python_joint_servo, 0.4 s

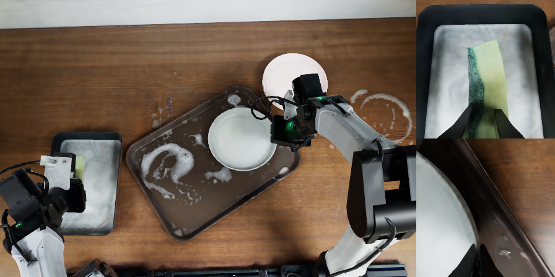R joints 5 107 66 -41 -16 13, 351 -171 31, 10 29 -95, -8 -95 -30, 4. L joints 34 58 28 -28 22 31, 236 332 86, 60 -3 -80, -4 -100 1, 17. Camera 32 21 894, 35 -1 -93, -3 -100 0
right.servo_j([0.079, 1.872, 1.146, -0.713, -0.278, 0.228])
right.gripper.move(0.004)
left.servo_j([0.598, 1.015, 0.483, -0.491, 0.378, 0.548])
left.gripper.move(0.017)

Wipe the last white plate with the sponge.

right.servo_j([0.062, 1.878, 1.138, -0.662, -0.304, 0.227])
right.gripper.move(0.000)
left.gripper.move(0.000)
